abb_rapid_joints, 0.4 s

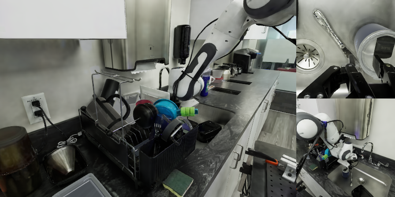R joints -25 42 10 -113 -15 154 4, 583 -150 -22, 1 1 -100, 18 98 1, 32. Camera 245 566 448, 55 -76 -35, -81 -58 -1
MoveAbsJ [-25.3,41.7,9.5,-113.1,-14.8,154.0,3.8], vmax, fine, tool0;
g_MoveTo 32.1;

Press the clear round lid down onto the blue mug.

MoveAbsJ [-25.1,39.2,10.2,-114.6,-14.3,152.5,4.3], vmax, fine, tool0;
g_MoveTo 43.0;
